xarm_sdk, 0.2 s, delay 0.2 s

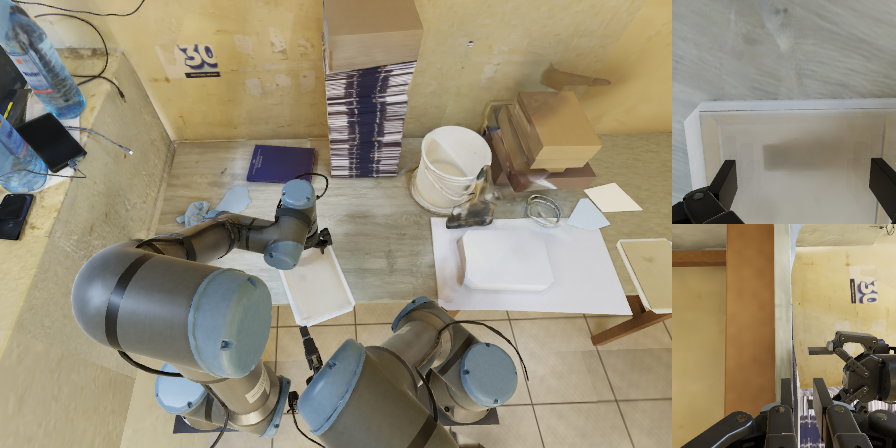R 148 82 4, 94 34 0, 0 0 100, 16. L 359 78 27, -1 0 -100, 34 -94 0, 87. Camera -132 14 1024, 51 -2 -86, -2 -100 1
right.set_servo_cartesian([148.3, 81.7, 3.8, 90.1, -0.1, 110.0])
right.set_gripper_position(157)
left.set_servo_cartesian([358.5, 77.9, 26.8, -179.9, 0.4, 19.7])
left.set_gripper_position(846)

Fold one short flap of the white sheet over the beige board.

right.set_servo_cartesian([143.7, 78.8, 2.6, 90.0, 0.0, 110.0])
right.set_gripper_position(155)
left.set_gripper_position(844)
